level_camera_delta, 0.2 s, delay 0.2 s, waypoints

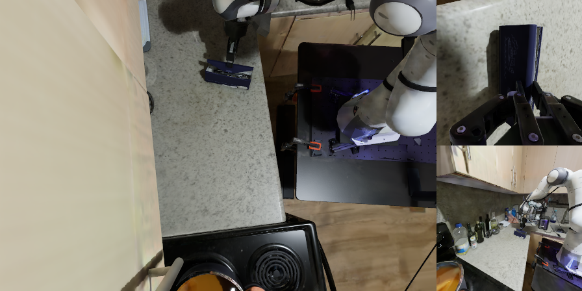R 40 953 435, -10 86 -50, -17 -51 -84, 17. Camera 1036, 0 99 15, 100 0 0

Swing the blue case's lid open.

R491509532458499509483
